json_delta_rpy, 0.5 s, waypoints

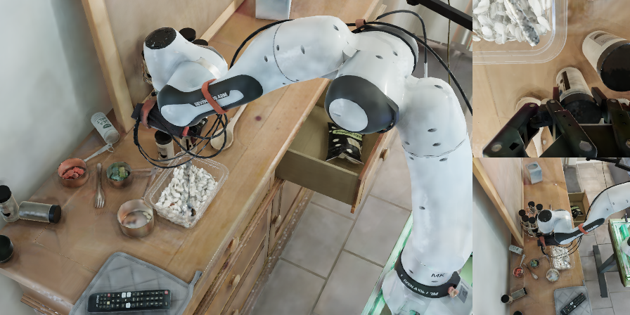R 652 -28 351, -1 -13 -99, 100 5 -2, 44. Camera 20 768 1462, 33 -55 -77, -85 -52 0

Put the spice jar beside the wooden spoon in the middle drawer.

{"arm": {"position": {"x": -2.2, "y": -3.5, "z": -2.1}, "rotation": {"roll": 0.2, "pitch": -1.1, "yaw": 0.0}, "grip": 0.04}}
